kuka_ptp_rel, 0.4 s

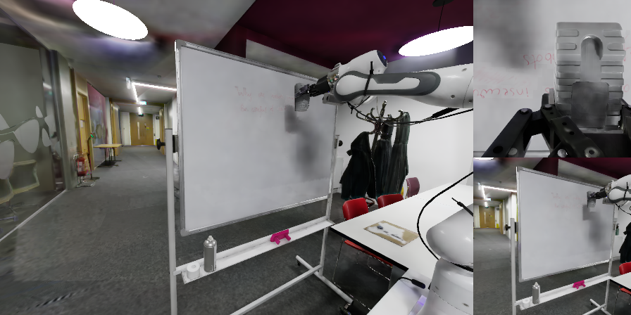R joints -16 -26 18 -107 8 160 -2, 590 71 843, 98 3 -21, -4 100 -2, 56. Camera -37 808 639, 86 -50 -14, -50 -87 4

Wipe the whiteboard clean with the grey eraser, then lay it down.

PTP_REL {A1 9.11, A2 11.94, A3 1.51, A4 12.87, A5 -23.74, A6 -5.91, A7 19.34}
GRIP(16.0)
